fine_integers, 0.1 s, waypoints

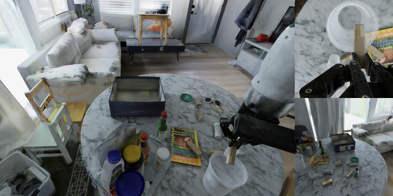R 377 53 220, 1 -10 -100, 91 42 -3, 15. Camera 371 443 586, 57 -55 -61, -66 -75 5
37694,5345,21977,16617,25928,-1214,1501

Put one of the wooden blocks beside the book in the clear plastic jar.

36400,6245,21338,16124,25397,-1221,1
